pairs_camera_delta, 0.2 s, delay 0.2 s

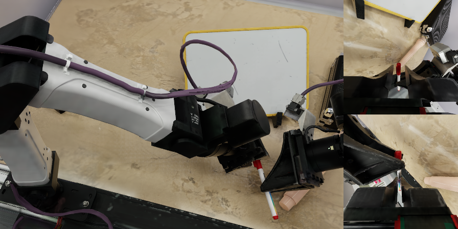R 189 135 619, -75 29 59, 66 30 69, 9. L 169 84 652, 56 7 82, 75 -46 -48, 36. Camera 696, 1 -52 -86

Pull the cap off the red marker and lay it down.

R: position x=+0 y=+0 z=+0 rotation rx=-0.1 ry=+0.3 rz=-0.1 grip=-9 | L: position x=+5 y=-4 z=+7 rotation rx=+0.8 ry=+0.2 rz=+0.7 grip=-36
